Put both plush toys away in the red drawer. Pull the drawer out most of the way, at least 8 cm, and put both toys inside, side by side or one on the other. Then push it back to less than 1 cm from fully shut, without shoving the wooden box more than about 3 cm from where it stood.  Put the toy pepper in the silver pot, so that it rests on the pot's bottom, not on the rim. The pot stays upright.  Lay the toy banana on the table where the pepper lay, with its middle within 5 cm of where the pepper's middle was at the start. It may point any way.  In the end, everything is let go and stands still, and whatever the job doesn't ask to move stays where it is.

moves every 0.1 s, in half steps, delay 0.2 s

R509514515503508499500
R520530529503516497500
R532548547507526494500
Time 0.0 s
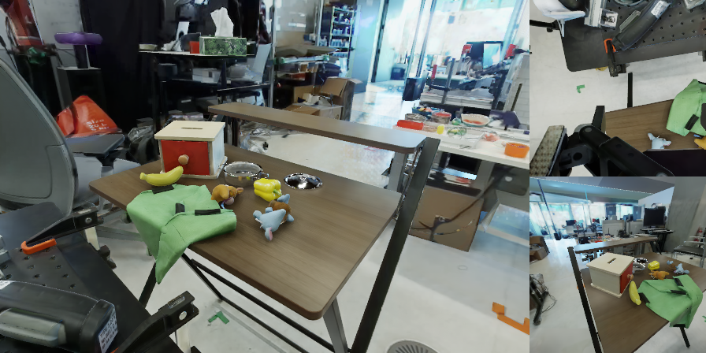C524 R458488336505596473440524576089e384395263

R541560560507532494500
R544562563507532494500
R546562569509534495500
R549562572509536495500
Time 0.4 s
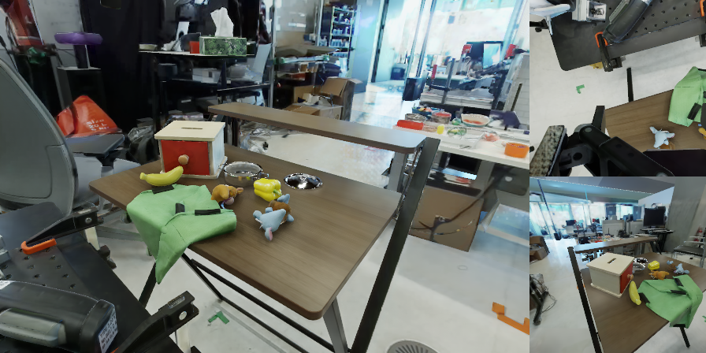C524 R462495342504597476451523584089e389394268

R549560572509536495500
R548562574509536495500
R550562575507538494500
R549562572507536494500
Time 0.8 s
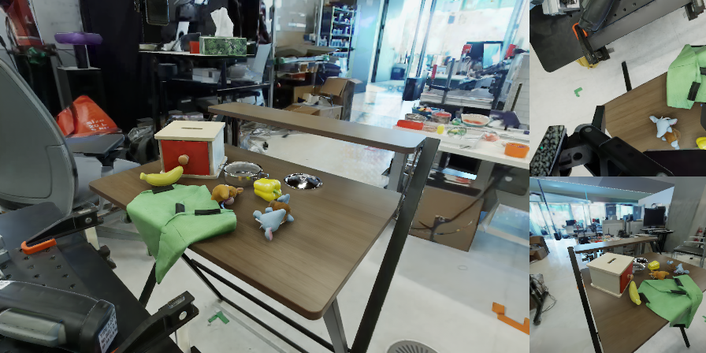C524 R468505351503598480466520592089e398394276

R551562573507536494500
R554564572507536494500
R556562571508536492500
R556564571505536493500
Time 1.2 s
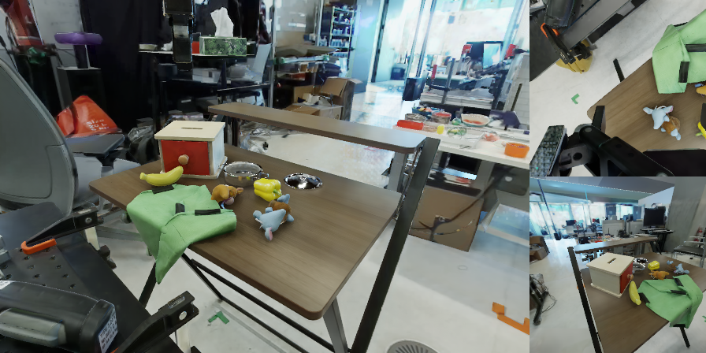C524 R474514361501599483483516597089e408397285

R556564571505536493500
R556564571507536494500
R558564572507536494500
R559566570507536494500
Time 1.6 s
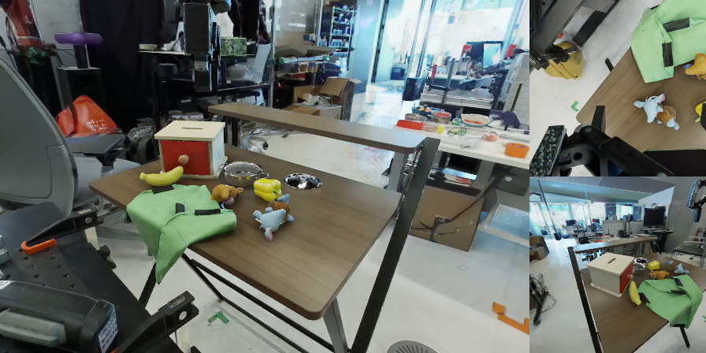C524 R480524371500599487501513599089e418401293

R560564568505536493500
R559566570505536493500
R558566572505536493500
R555566573506536496500
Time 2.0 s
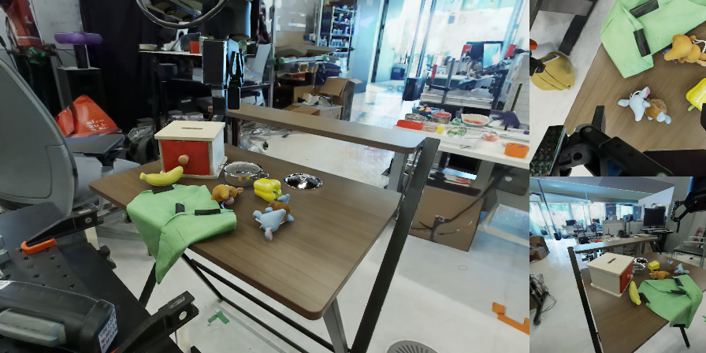C524 R487533380500600491519509598089e427407301

R555566573506536496500
R555568573506536496500
R555566573506536496500
R550562570506534496500
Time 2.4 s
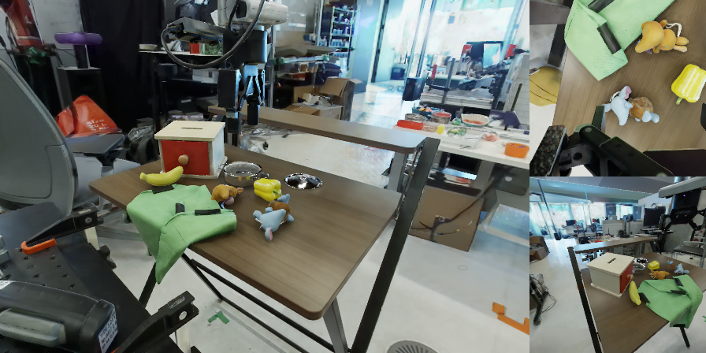C524 R493543389499600494536506593089e434415309

R546554564505530498500
R538546556505526498500
R533536549506524501500
R525528542506520501500
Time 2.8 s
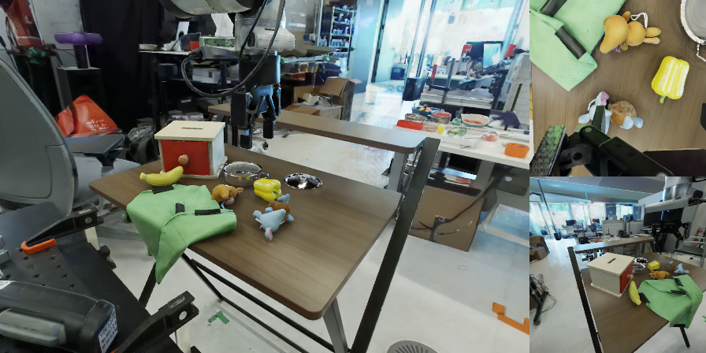C524 R499551397500600496549503587089e439424315

R521520531504516500500
R516516527503514499500
R514514524503512499500
R512512523503512499500
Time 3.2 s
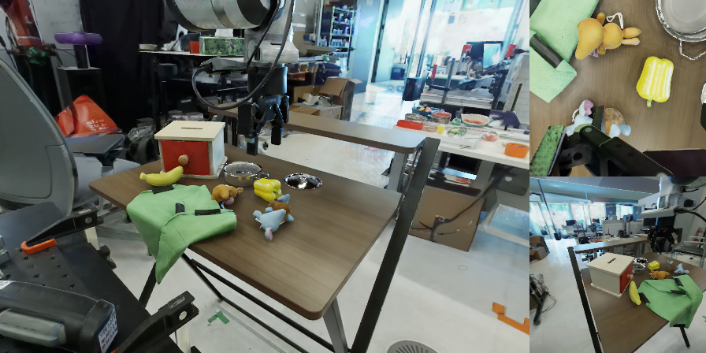C524 R502555401500600498555502584089e442429318

R512514523504512500500
R513514521504512500500
R513514521503510499500
R511510516503508499500
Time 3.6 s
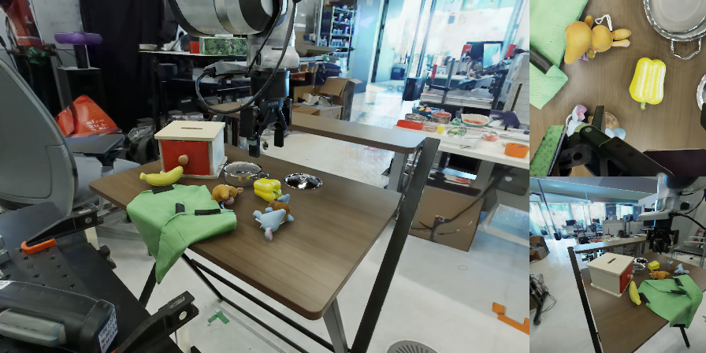C524 R503557403500600499558501581089e442431320

R507506514503506499500
R504502511502506501500
R505500509
R503500508
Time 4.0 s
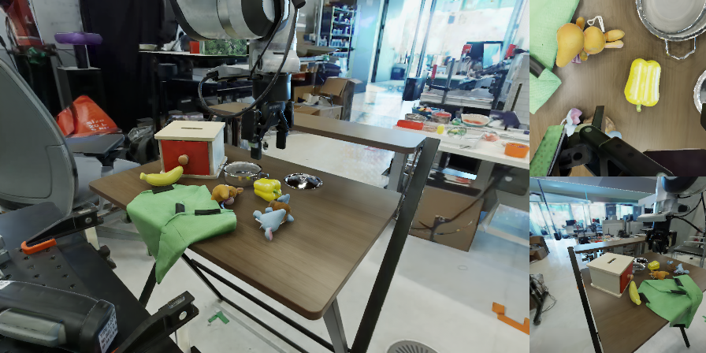C524 R504558404500600499559501581089e443433320

R504500506
R502500505
R501500503
hold
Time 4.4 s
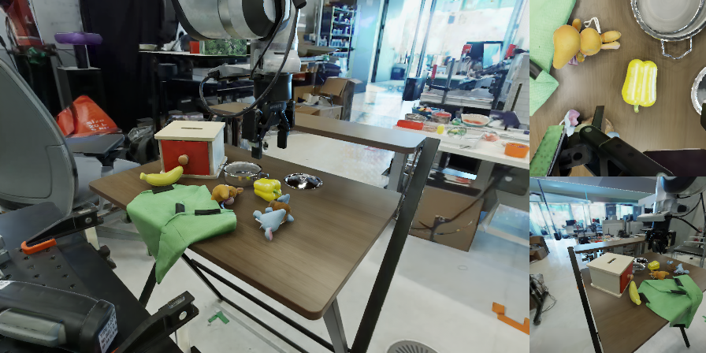C524 R504558405500600500561500580089e443433321

hold
hold
hold
R495516496500506500479
R493532495500514500479
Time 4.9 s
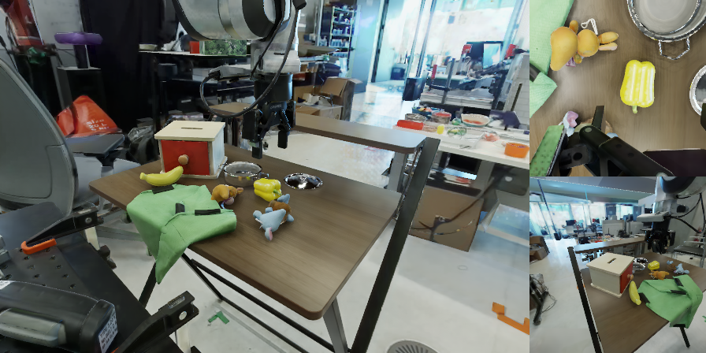C524 R505558405500600500561500579089e443434321

R492554494500516500482
R493564497501514498493
R496564500501512498500
R497548501501508498500
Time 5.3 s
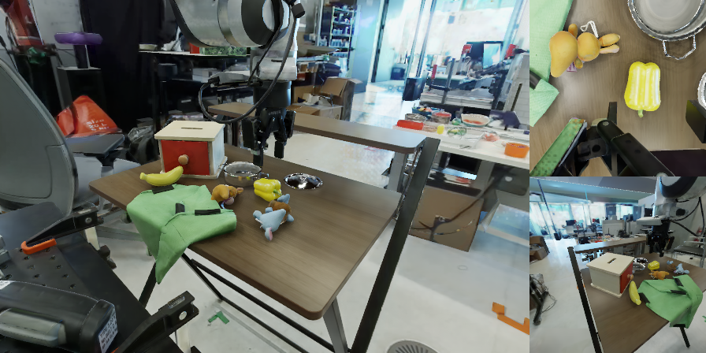C524 R503563404499600499566502575067e443436323

R501538503
R504528506
R506524507
R506522507
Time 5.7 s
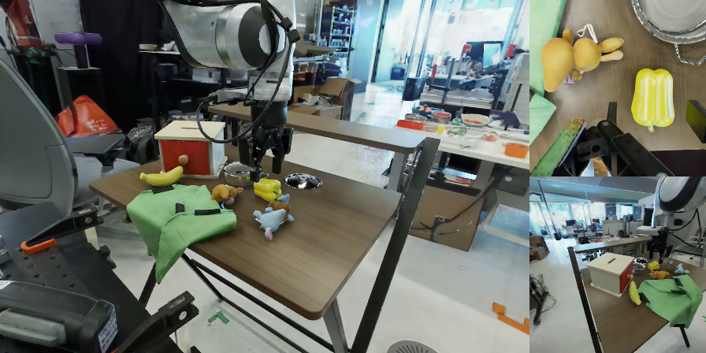C524 R503571403499600498569502572067e444440325

R504520506
R504518506
R504520506
R504518506
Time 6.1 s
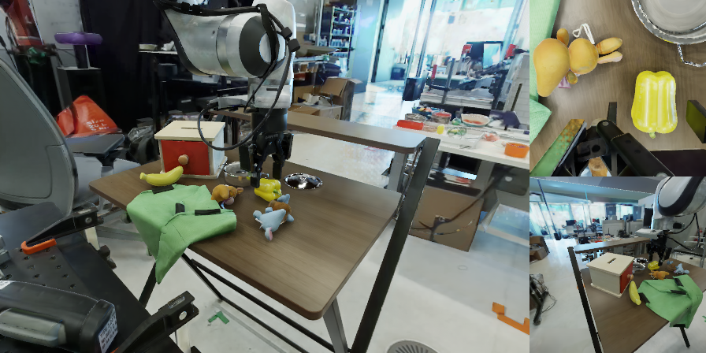C524 R503574403499600498569502572067e444442325

R504514506
R503508508
R501504507
R502502505
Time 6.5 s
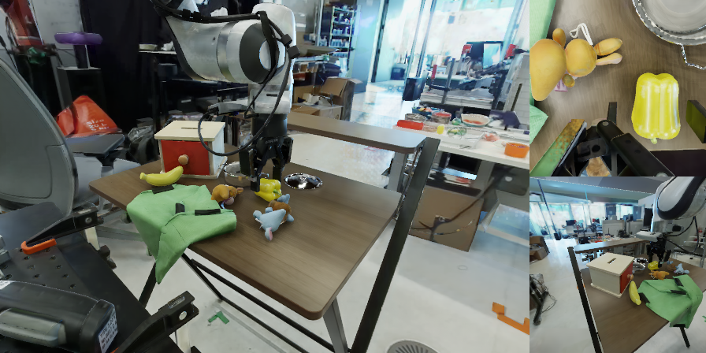C524 R503576403499600498569502572067e445443326

R502502505503500497460
R502502505503500497460
R501502503503500499460
R498502499503500499460
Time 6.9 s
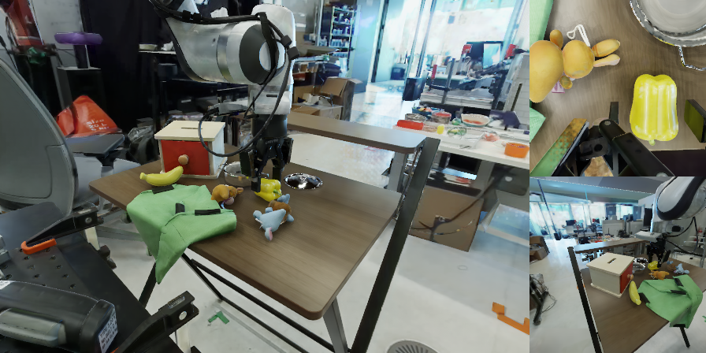C524 R503576404500600499569501572054e445443326

R499500497502500501460
R497502497500500500461
R495502496500500500461
R495502496500500500461
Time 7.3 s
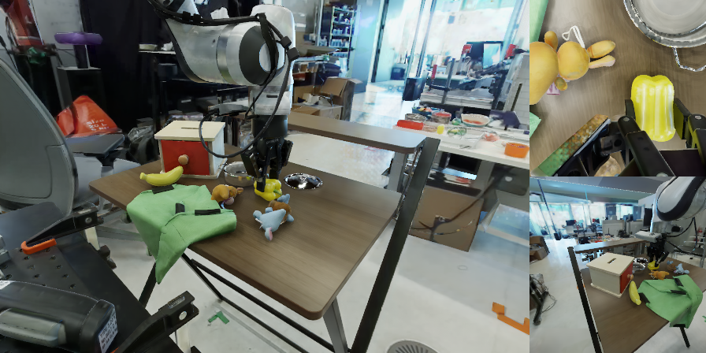C524 R504576405500600500569500572039e445443326

R496502494
R496502494
R496500494
R496500494
R496500494
R496500494
R496500494
R496500494
R496500494
R496500494
R496500494
R496500494
R496480494
R496460494
R489426504499494502490
R484394512499490502490
R464404532497476501490
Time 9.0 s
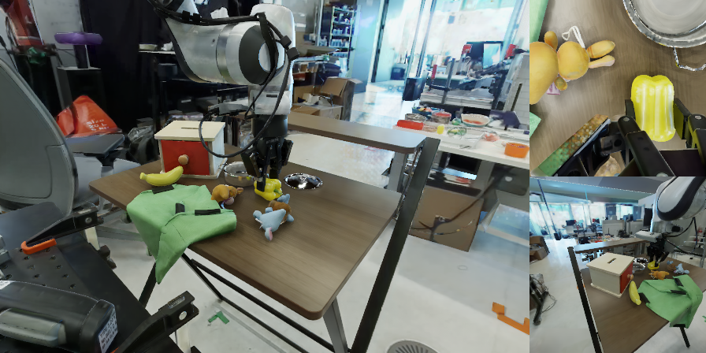C524 R504574405501600501569499572039e444442326

R444424547497464503490
R448456538494468504490
R449476541494466504490
R460484541493464501490
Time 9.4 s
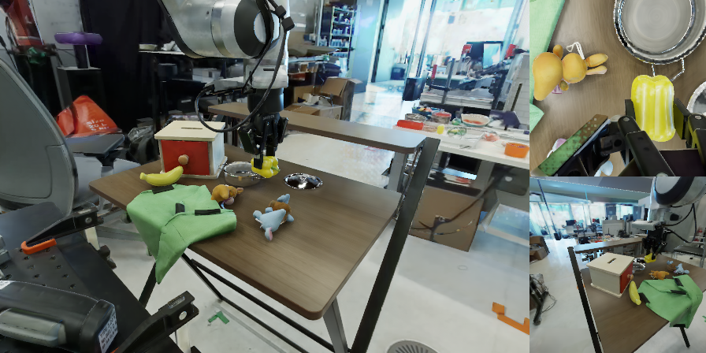C524 R499563413501600503561497579039e441438326

R473484541493466501490
R480486541494468499490
R487488538494470499490
R492490534494474499490
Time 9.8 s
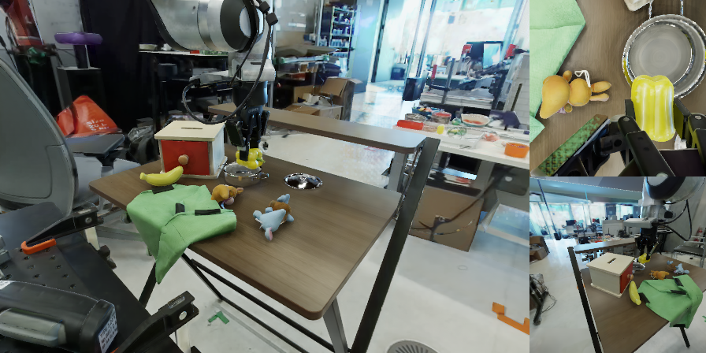C524 R491562419500600502550498587039e439438328

R494492528494478499490
R498492523494480499490
R502492516494484499490
R502492514494484499490
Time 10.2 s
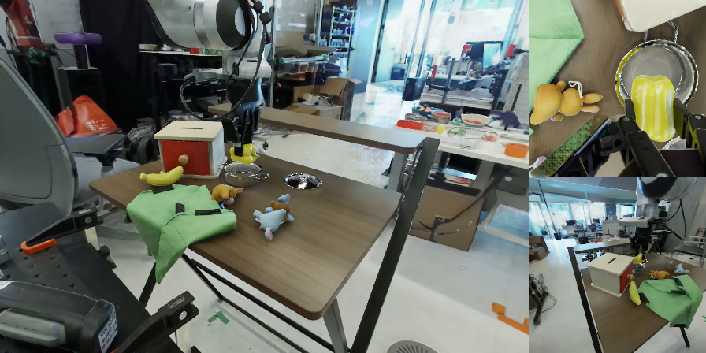C524 R488562423500600502541498591039e438440329

R502490514494484499490
R502490516494484499490
R502490516494486499490
R504492511495488498490
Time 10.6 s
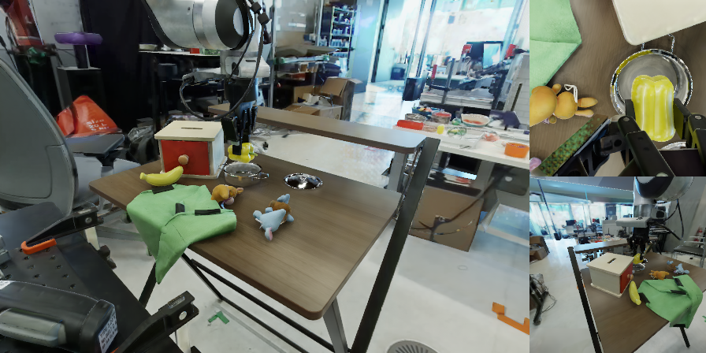C524 R487562426499600502537498593039e438441330

R508492506495490498490
R510492502494492499490
R511490500494492499490
R511490500494492499490
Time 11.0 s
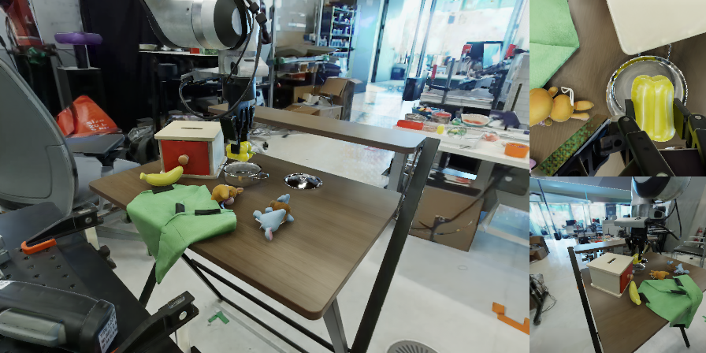C524 R486562427499600502535498594039e438442331

R511490500494494499490
R508492501496496500490
R506496501
R504500500
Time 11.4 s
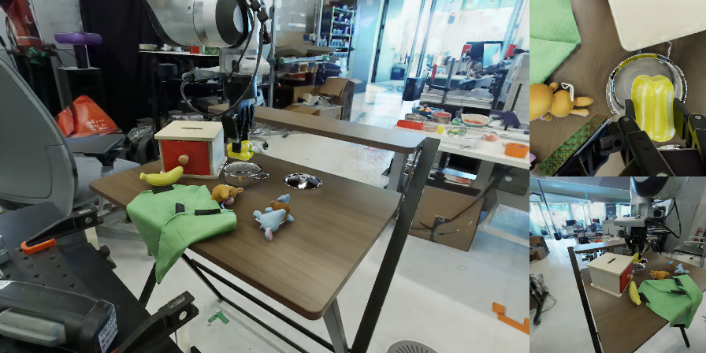C524 R487560427500600500533500594039e438442331

hold
hold
hold
hold
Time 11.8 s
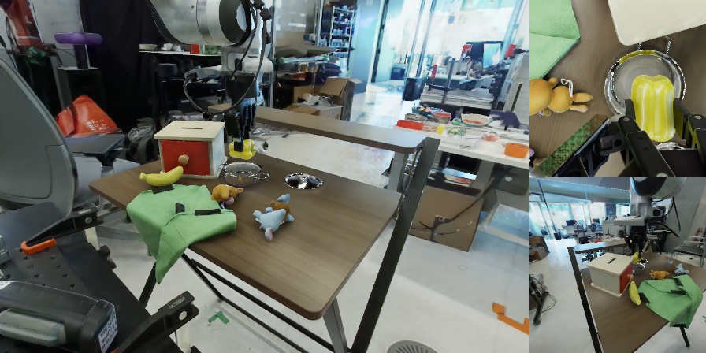C524 R488561427500600499532501595039e438443331

hold
hold
hold
hold
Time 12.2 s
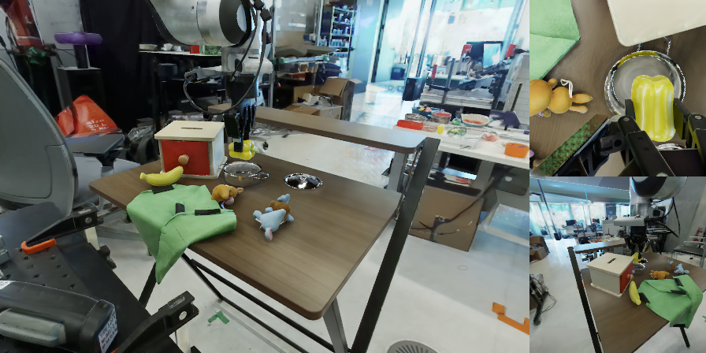C524 R488561427499600500532501595039e439444331

R500520500
R499538502
R499544502
R502548505
R505544509
R508538512504500495490
R509534515504500495490
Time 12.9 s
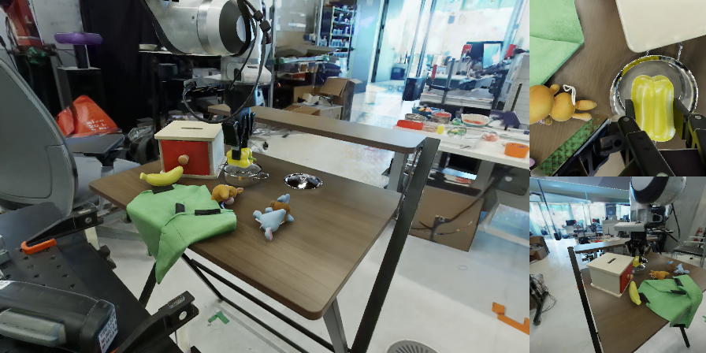C524 R486567426498600497532503595039e439447332

R509530515504500495490
R509522515504500495490
R509520515504500495490
R509520515505500493490
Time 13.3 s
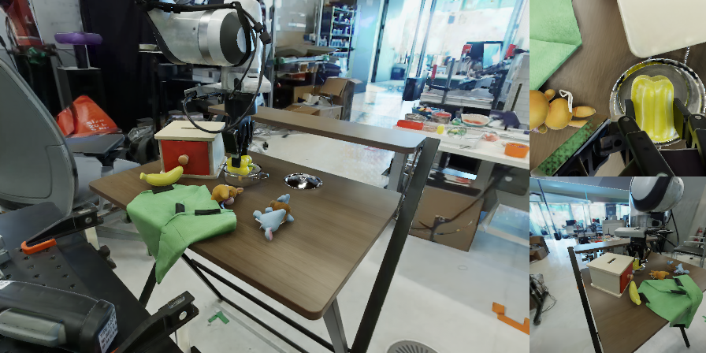C524 R486571426498600497532503595039e440449333

R509522515505500493490
R508520512504500495490
R508516512504500495490
R510510513504500495490
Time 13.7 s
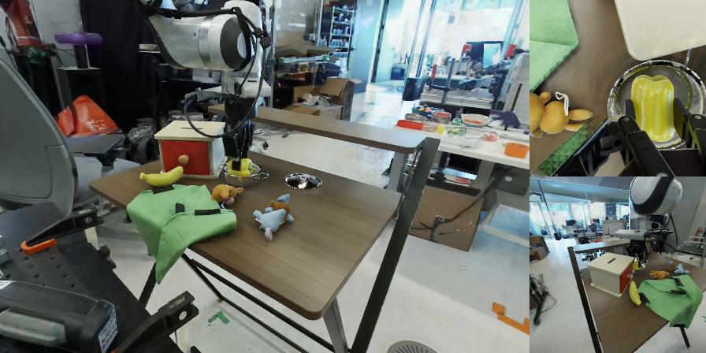C524 R486573426498600498532503595039e440451333

R510508513504500495490
R508506512504500495490
R509506510504500495490
R508506508504500495490
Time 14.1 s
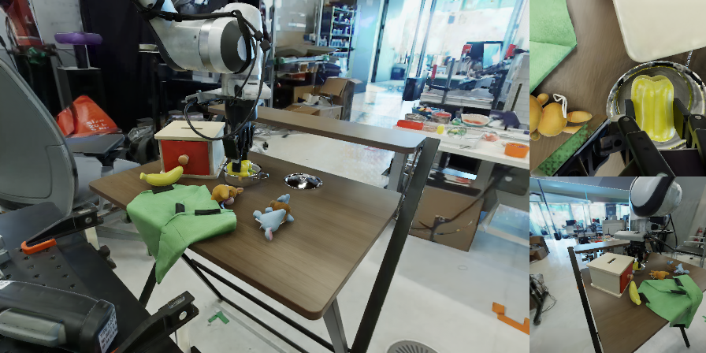C524 R487573426498600498532503595039e440451333

R505506504502500496514
R502504501501500498512
R500500500501500498512
R500498500500502500506
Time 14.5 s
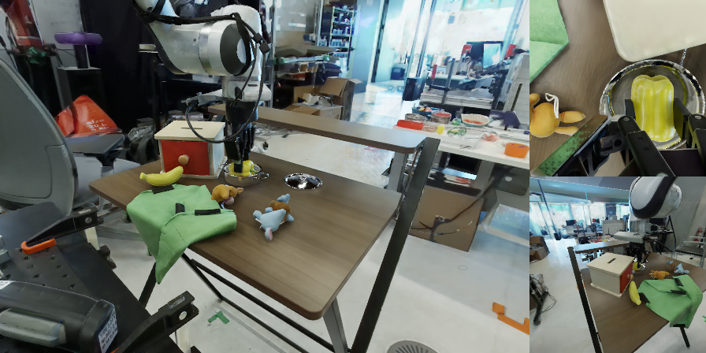C524 R488574427500600499532501595044e440452334

hold
hold
hold
hold
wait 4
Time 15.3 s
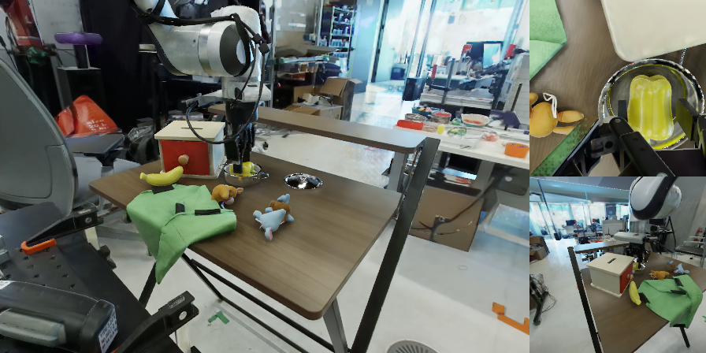C524 R488574428500600500532500595051e440452334

hold
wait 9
R498472499
R498446499
R490404498500494500538
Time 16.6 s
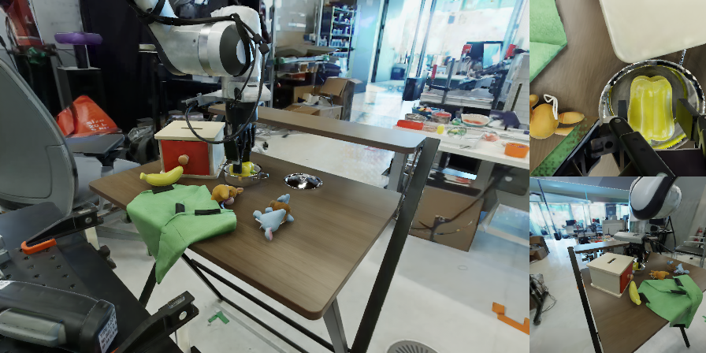C524 R488574427500600500533500594051e439451334

R478372495501490498538
R450360484501476498535
R425362471499464497525
R406402461498454495516
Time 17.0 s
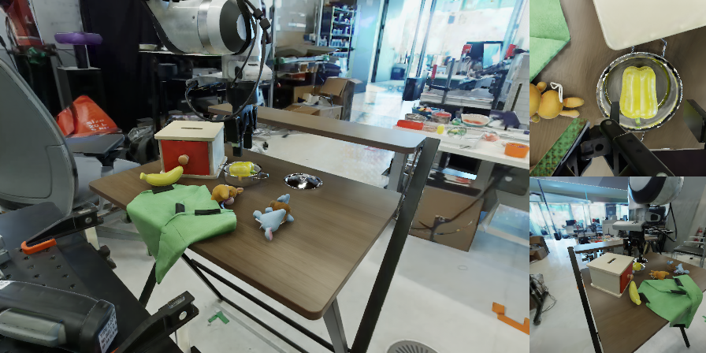C524 R487558430501600501530499595073e437443331

R398442453497448492506
R422478454497458492500
R426498459500456491500
R428506464502452490500
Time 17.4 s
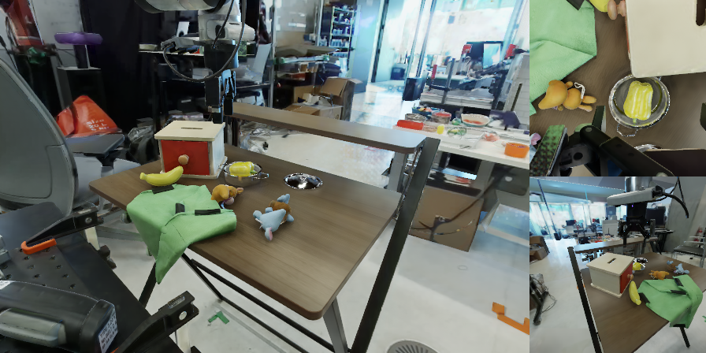C524 R473545427501600499511501599088e432430327

R444506473504458491500
R437502474505456489500
R430498476506450487500
R444498479505458489500
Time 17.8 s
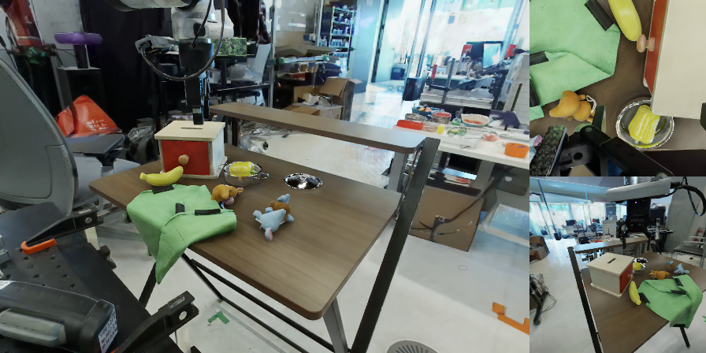C524 R463546423503600499493501600088e428424324

R433498479505456489500
R433498479505454489500
R442498483505458489500
R446504483507460490500
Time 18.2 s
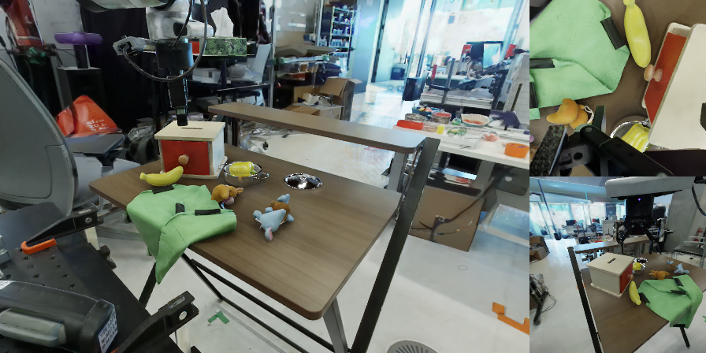C524 R452546421506600500474502596088e424420322

R454508486506464492500
R459510488506468492500
R466510492505470493500
R471508496505474493500
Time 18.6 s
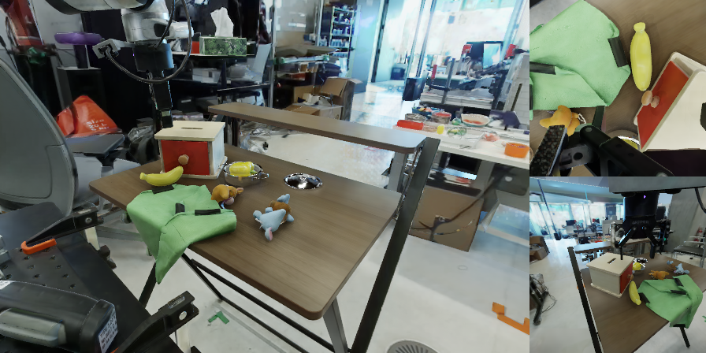C524 R444547418508600500460503592088e421417320

R482504501507480494500
R486502502507482494500
R486502502507482494500
R486504502507482494500
